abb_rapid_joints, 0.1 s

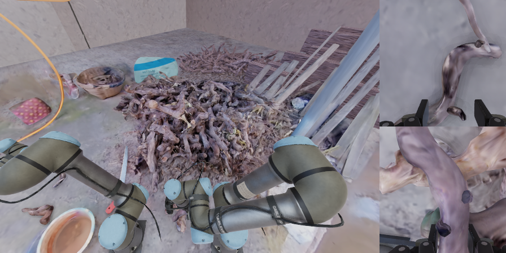R joints 3 -64 -147 -76 91 -6, 121 -83 175, 1 -26 -96, 99 14 -3, 36. L joints -18 -128 -79 -66 84 -165, 373 871 165, 6 -9 -99, -83 54 -10, 56. Camera -114 -67 1073, 70 0 -71, 0 -100 0
T_ROB_R: MoveAbsJ [3.0,-63.8,-146.8,-76.1,91.1,-5.8], vmax, fine, tool0;
T_ROB_R: g_MoveTo 36.2;
T_ROB_L: MoveAbsJ [-18.4,-128.2,-78.7,-65.8,83.8,-165.3], vmax, fine, tool0;
T_ROB_L: g_MoveTo 56.3;

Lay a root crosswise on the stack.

T_ROB_R: MoveAbsJ [3.0,-63.7,-146.8,-76.1,91.1,-5.9], vmax, fine, tool0;
T_ROB_R: g_MoveTo 5.3;
T_ROB_L: g_MoveTo 56.1;
